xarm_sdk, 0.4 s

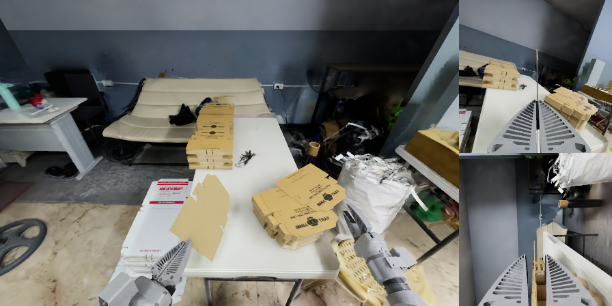R 495 -434 120, 100 -1 0, 0 0 -100, 35. L 321 141 208, 88 -46 -8, -42 -86 28, 1. Base. Camera 52 25 716, 81 0 -59, 0 -100 0
right.set_servo_cartesian([495.2, -434.2, 120.3, -90.1, 0.2, -90.3])
right.set_gripper_position(249)
left.set_servo_cartesian([321.1, 141.4, 208.4, 106.7, -73.1, 46.5])
left.set_gripper_position(7)
base.move(0.0, 0.0, 0.0)

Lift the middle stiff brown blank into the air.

right.set_servo_cartesian([496.0, -434.2, 121.1, -90.1, 0.2, -90.3])
right.set_gripper_position(254)
left.set_servo_cartesian([316.3, 144.1, 165.3, 98.5, -47.0, 60.6])
left.set_gripper_position(0)
base.move(-0.1, 0.0, 0.0)
